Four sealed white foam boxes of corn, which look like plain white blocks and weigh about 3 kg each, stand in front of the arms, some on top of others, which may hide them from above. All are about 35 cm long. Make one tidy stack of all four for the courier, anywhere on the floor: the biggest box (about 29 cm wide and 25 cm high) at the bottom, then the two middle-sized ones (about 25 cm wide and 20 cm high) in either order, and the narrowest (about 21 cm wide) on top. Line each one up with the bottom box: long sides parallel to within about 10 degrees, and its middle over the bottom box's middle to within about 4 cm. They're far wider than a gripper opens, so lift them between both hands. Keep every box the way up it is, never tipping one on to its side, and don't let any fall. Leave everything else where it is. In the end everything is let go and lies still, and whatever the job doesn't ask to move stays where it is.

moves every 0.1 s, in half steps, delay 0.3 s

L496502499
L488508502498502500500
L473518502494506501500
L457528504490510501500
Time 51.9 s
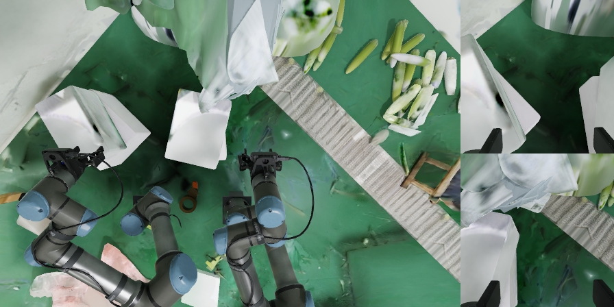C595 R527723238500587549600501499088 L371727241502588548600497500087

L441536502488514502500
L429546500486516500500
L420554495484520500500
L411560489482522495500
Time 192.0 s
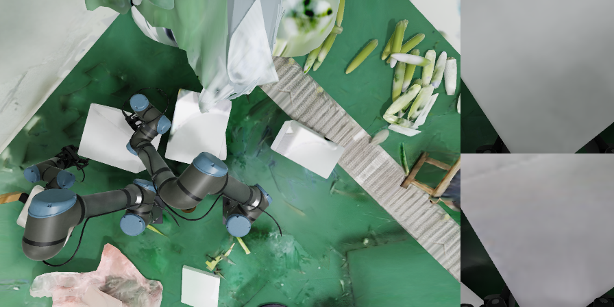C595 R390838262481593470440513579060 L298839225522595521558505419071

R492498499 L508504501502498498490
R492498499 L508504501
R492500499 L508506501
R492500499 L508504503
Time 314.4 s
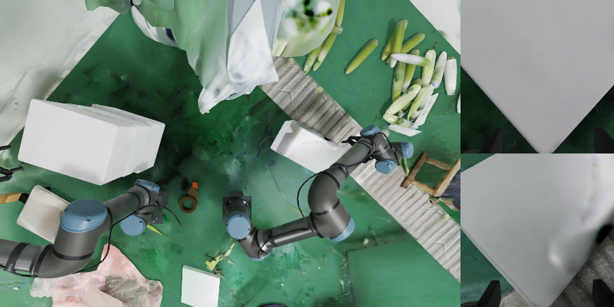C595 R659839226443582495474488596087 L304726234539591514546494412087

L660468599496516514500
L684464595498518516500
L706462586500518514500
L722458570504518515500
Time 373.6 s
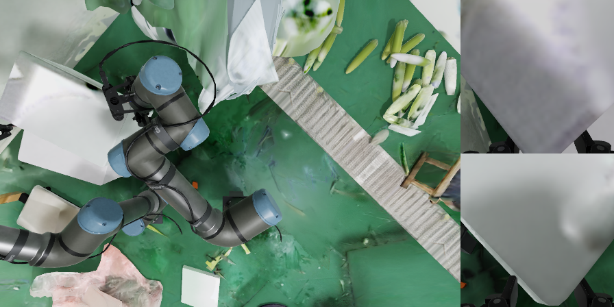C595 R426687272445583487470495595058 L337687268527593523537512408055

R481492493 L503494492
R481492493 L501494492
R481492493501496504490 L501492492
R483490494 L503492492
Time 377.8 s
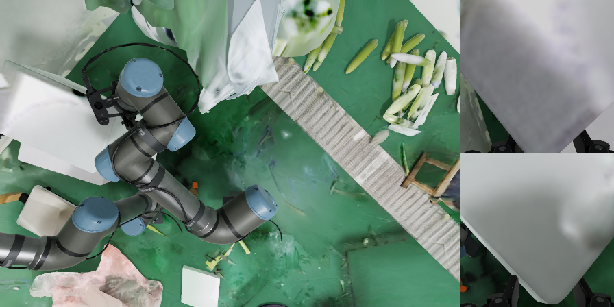C595 R418686269446582485467496594056 L328686261526593524540512409053

R468490485 L485494480
R470492486 L487494480
R472494486500496502490 L488494482502498498490
R479492491 L496492487
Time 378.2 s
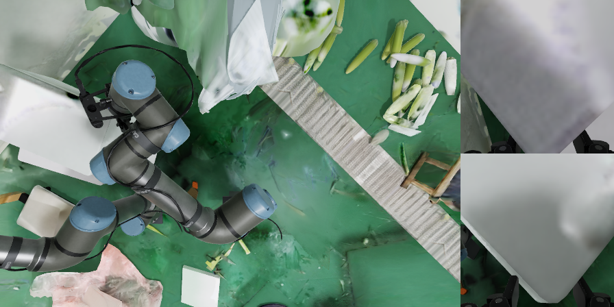C595 R413686267446582483464496593056 L323686257526594524542511410053

R479492491 L495492489
R479492491501496504490 L495494489500498500490
R477492491 L493494489
R479492491 L495494489
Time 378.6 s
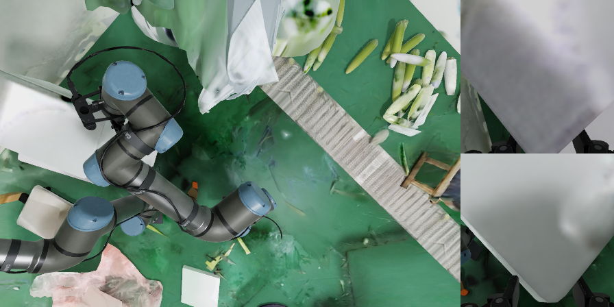C595 R410686265446582482463496593055 L321686255526594524543511411052

R479492489 L493494489
R479492489500498502490 L493496489
R483492492 L497496492500498498490
R485492494 L499496492
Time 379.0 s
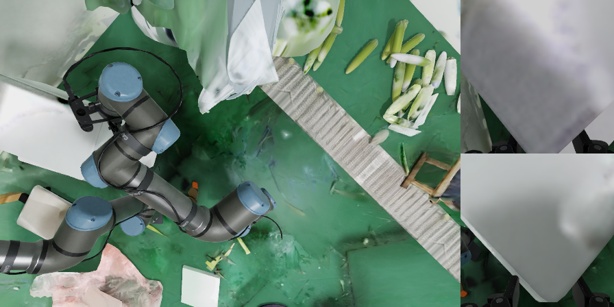C595 R408686264446582482462496592055 L318685252525594524544511411052

R485494494500498502490 L499496492
R485494492 L499496492
R485494492 L501496494
R485494492500496502490 L501496494
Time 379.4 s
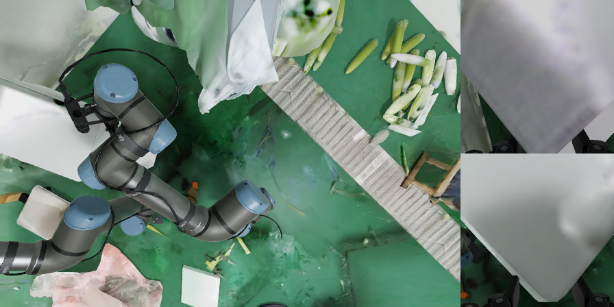C595 R406686263446582481462496592055 L316685251525594524545511412051

R487492492 L503496496
R487492492 L503496496
R487492492 L502496498502498500490
R487492492 L503496496
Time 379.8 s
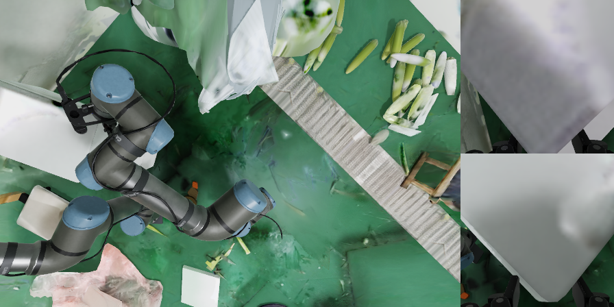C595 R405686263447582480460497592054 L315685249525594524545511412051

R489492494 L503496496
R489492494 L505494497
R489492494 L504494499
R489492494 L504494499
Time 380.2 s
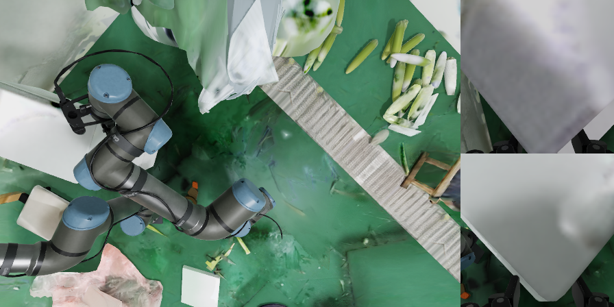C595 R404686262447582480460497592054 L314685248525594525546511412050

R490492497 L506494499
R490494497 L506496499
R491494495 L504496499
R489494494 L505496497
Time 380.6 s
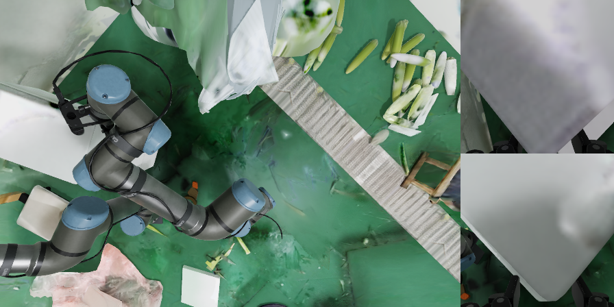C595 R403686262447582480460497592054 L313685248524594525546511412050

R489492492 L505496497
R491490495501498504490 L506496499
R491492495 L506496499500500498490
R491490495 L506496499
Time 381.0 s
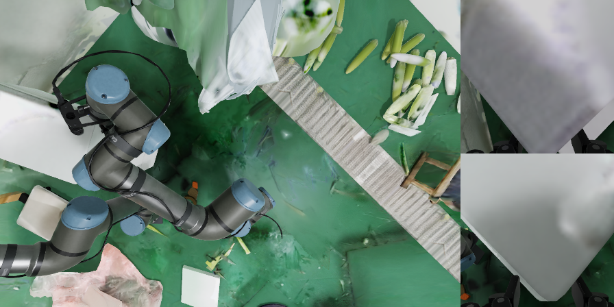C595 R402686262447582480460497592054 L312685247524594525546511412050

R491488493 L506496499
R491488493 L508496499
R491490493 L508496501
R493490495 L508496501
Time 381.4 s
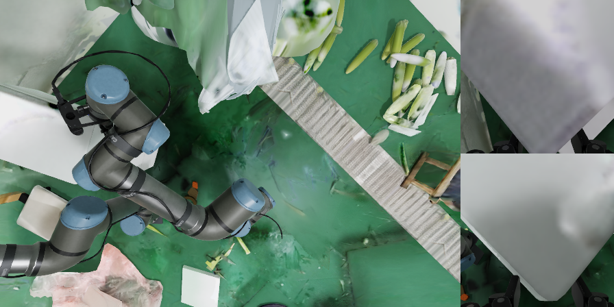C595 R402686262447582480460496592053 L312685247525594525547511412050

R493490495 L508496501
R493490495 L510496501
R493490495 L510496501
R493490495 L510496501
R493490495 L508496501
R493490495 L508496501
R493490495 L510496501
R493490495 L510496501
R493490495 L510496501
R491490493 L506498499
R489490492 L505498497
R485490490500496502490 L501498494500498500490
R483490490 L499496492
R479492489 L494496487
R476494486502496502490 L492496485500498498490
R474494486 L488498482
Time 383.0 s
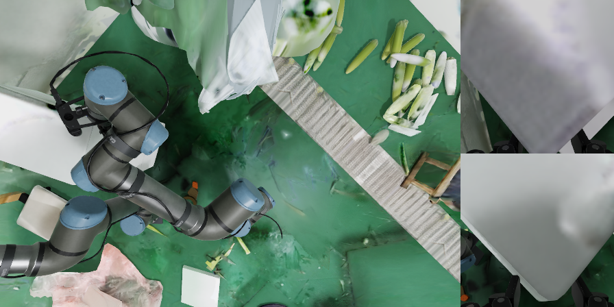C595 R401686261447582479459497591053 L311686246524594525547510413049

R472494486500496502490 L486500482500496498490
R470494486499496504490 L485500480
R472494486 L487500480
R479494489 L494496485
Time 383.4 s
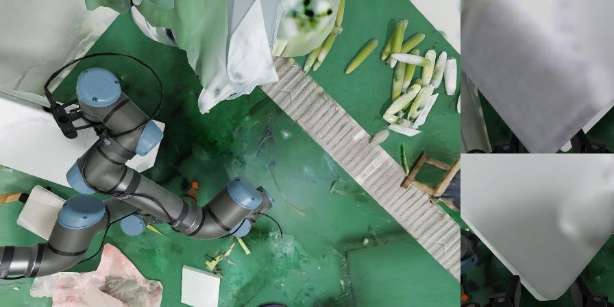C595 R397686259448582479457496590053 L308686242525594525549510413049

R482492487500496502490 L496498487500498500490
R481494489 L496500487
R480496487 L494500487
R481498489 L495500489502498500490
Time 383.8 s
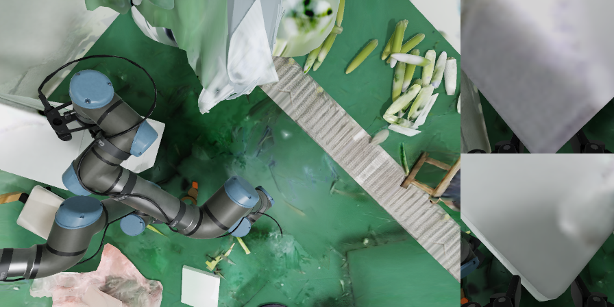C595 R394686258448582477456497590052 L305686239524594525550510414048

R481498489502496502490 L495502489
R483496490 L497502490
R485496490 L499500494
R489502492 L503502496
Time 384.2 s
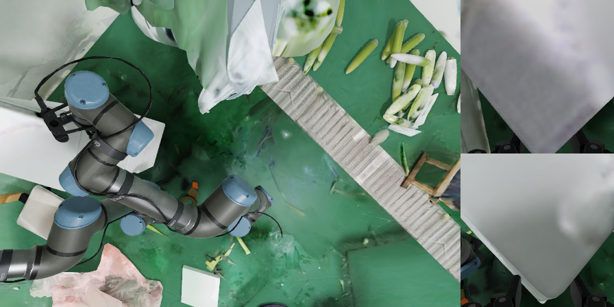C595 R392687257448582476455497589051 L302688237524594525551510415047

R493500493 L506506499
R495500493 L508506499
R495498495 L508504501
R495498495 L508502501
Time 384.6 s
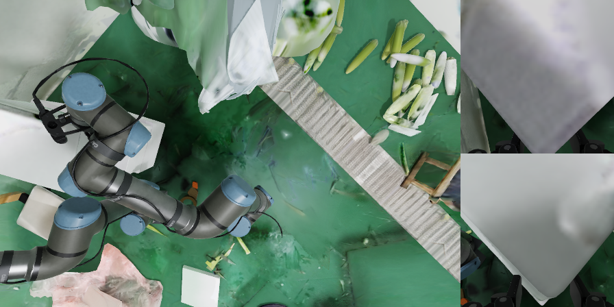C595 R390689256449582476454497589050 L301689236524594525551510415047

R495496495 L508502501
R495496493 L508502501
R495496493 L508500501
R495496493 L508500501500498500490
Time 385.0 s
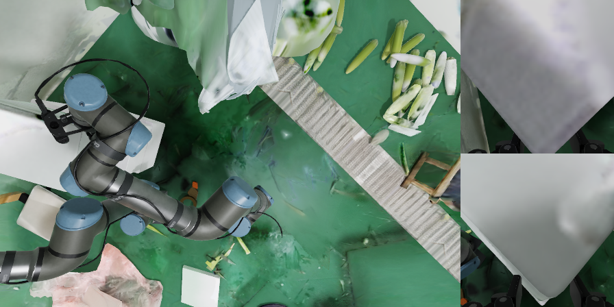C595 R390690256449582476454497589050 L301691236524594525551510415047

R495494495 L508500501
R495494495 L508500501
R497492495 L508498501
R497494495 L508498501
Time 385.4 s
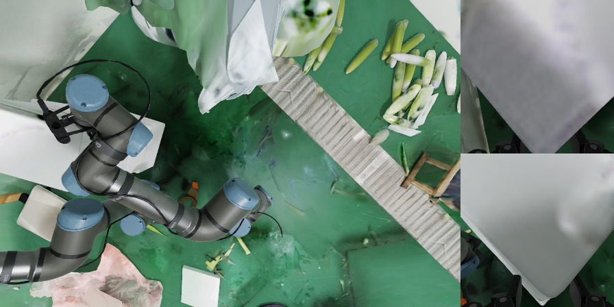C595 R390691256449582476454497589050 L301691235524594525552510415047

R497494495 L508500501
R497496495 L508502503
R497494495 L508500503
R497492495 L508498503
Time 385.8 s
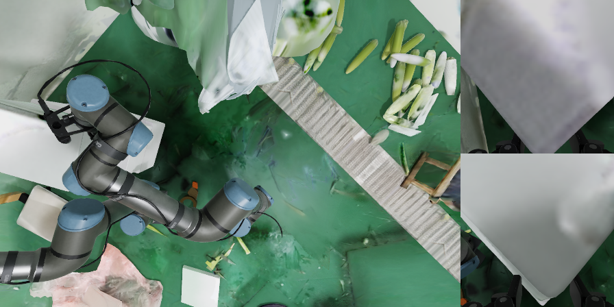C595 R390692256449582476454497589050 L301692235523594525552510415046

R497492495 L508500501
R497494495 L508500501
R497494495 L508500501
R497492495 L508496501
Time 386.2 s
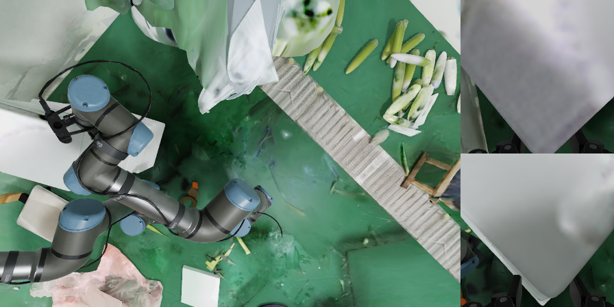C595 R390693256449582476454497589050 L300693235523594525552510415046

R497490495 L508496501
R497490495 L508496501
R495488495 L508496501
R495488495 L508496501
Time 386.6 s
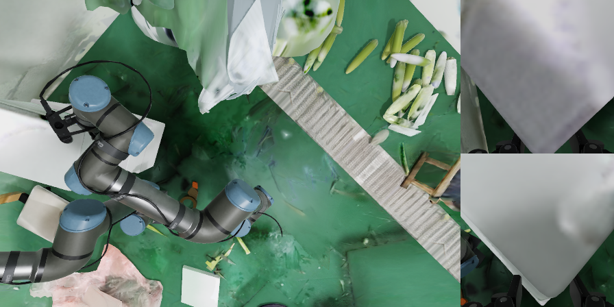C595 R390694256449582476454497589050 L301694235523594525552510415046

R497488495 L508496501
R495492495 L508496501
R495492495 L508496501
R495492495 L508496501
R495492495 L508496501
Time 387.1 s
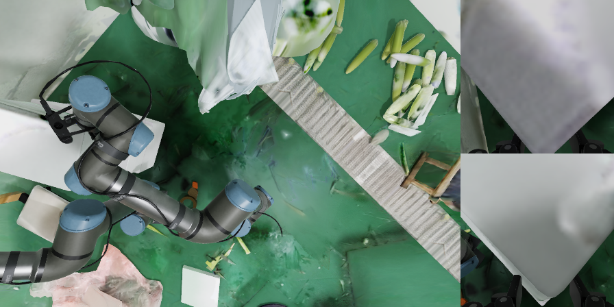C595 R390694256449582476454497589050 L301694235523594525552510415046

R495490495 L508496501
R495490495 L508496501
R497490495 L508496503
R495492495 L508496503
R495492495 L508496503
R495490495 L508496503
R495490495 L508496503
R497490495 L508496501
R497490495 L506496501
R497490495 L506496503
R497488495 L506496503
R497488495499498504538 L506496503500502500540
R497488495499498504538 L506496503500502500540
R496490497499500504537 L504496501500502500540
R502498502500500500525 L500498500500500498532
R506498501500500500512 L496498499500500498520
R510496501 L492498499500500500508
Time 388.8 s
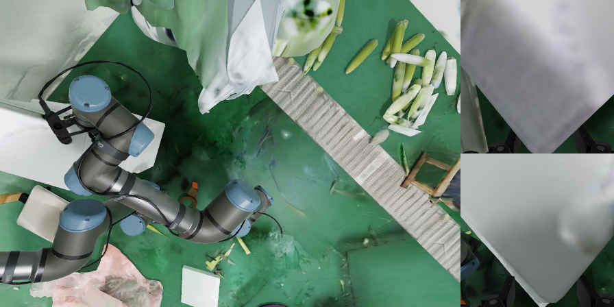C595 R390692255447581476453497588076 L301693236523594525552510415067

R512498504 L489498494
R516494504 L487496492
R519494507 L484496488
R521494509 L484498484
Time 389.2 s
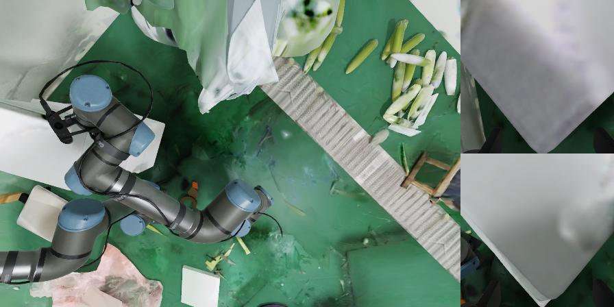C595 R391692256448582476453497588087 L300693235524594525552510415087

R522496513 L485500480
R524496516 L487500476
R524498518 L488500474
R522500517 L488500474
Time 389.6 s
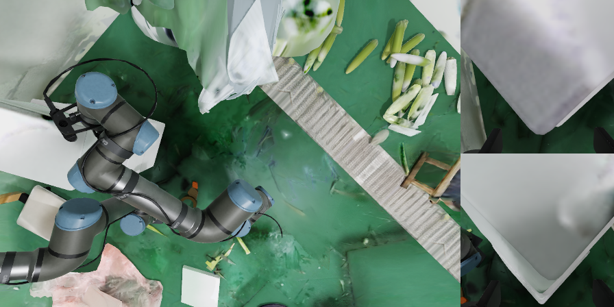C595 R395691257448582476453497588087 L298692233524594525552510415087

R514502512 L493498481
R513502510 L492498483
R513502510 L494498483
R516502512 L493498481
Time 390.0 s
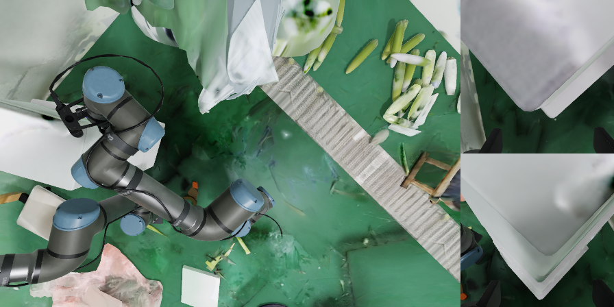C595 R399691260447582476453496588087 L295692229524594525552510415087

R511500510 L496500487
R509500507 L495500489
R507502507 L495500489
R511502510 L494498485
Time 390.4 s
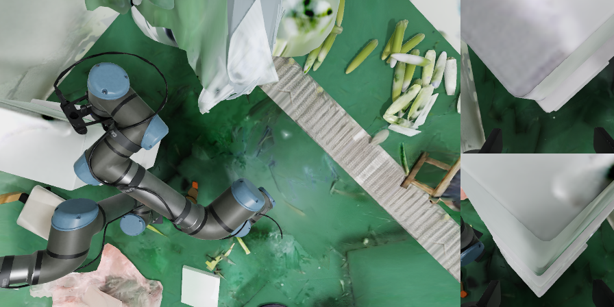C595 R401691262448582476453496588087 L294692226524594525552510415087

R509502509 L496498487
R509500507 L497498490
R507502505 L497500492
R507500505 L497500490
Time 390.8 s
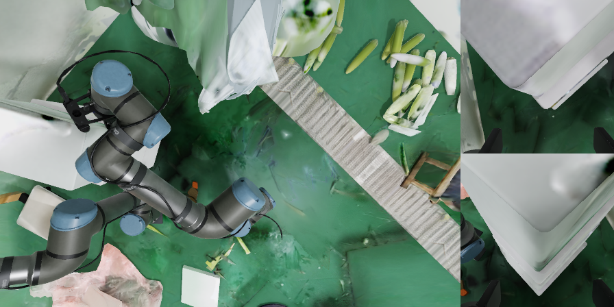C595 R403691263448582476453496588087 L293692224524594525552510415087

R505502507 L497500490
R505500507 L497498492
R505502505 L497498493
R505500505 L497498493
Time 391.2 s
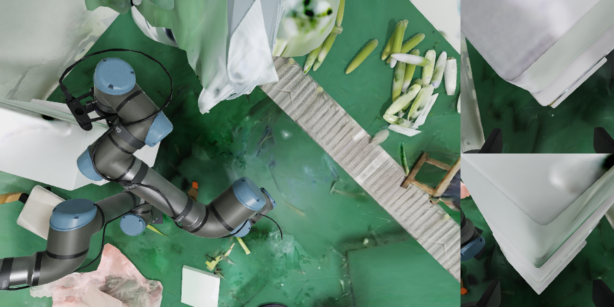C595 R404691264448582476453496588087 L292692222524594525552510415087

R503502505 L497500493
R503500505 L499500494
R504502503 L499500496
R504502503 L499500496
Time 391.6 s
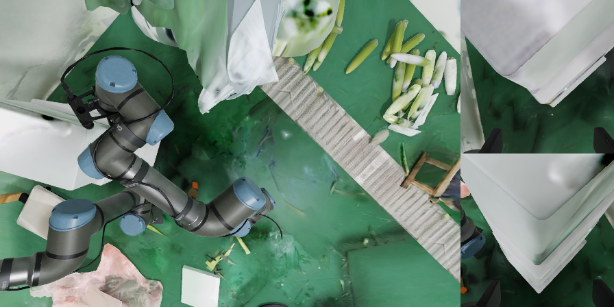C595 R405691265447582476453496588087 L292692221524594525552510415087

R504502503 L499500494
R503500505 L497500493
R505500505 L497500493
R503500505 L499500494
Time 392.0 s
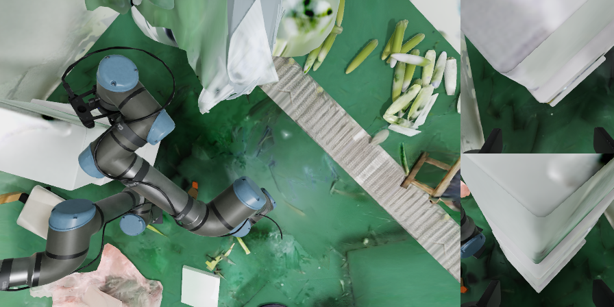C595 R406691265448582476453496588087 L292692221524594525552510415087

R504502503 L499500494
R504502503 L499500494
R504502503 L499500496
hold
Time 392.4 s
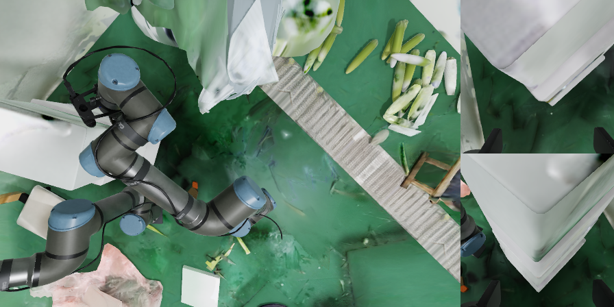C595 R407691266448582476453496588087 L291692220524594525552510415087

hold
hold
hold
hold
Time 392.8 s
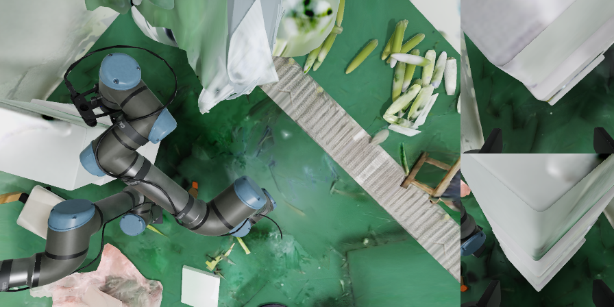C595 R407691266447582476453496588087 L291692219524594525552510415087

hold
hold
hold
hold
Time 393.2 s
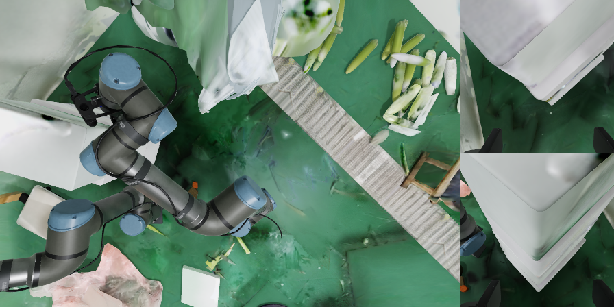C595 R407691266447581476453496588087 L291692219524594525552510415087

hold
hold
hold
hold
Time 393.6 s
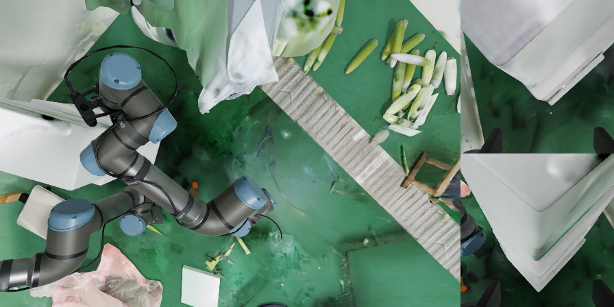C595 R407691266447581476453496588087 L291692219524594525552510415087

hold
hold
hold
hold
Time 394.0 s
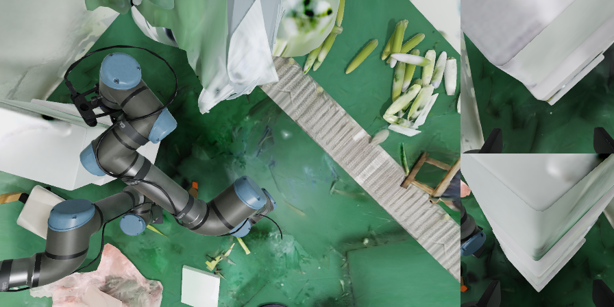C595 R407691266447581476453496588087 L291692219524594525552510415087

done
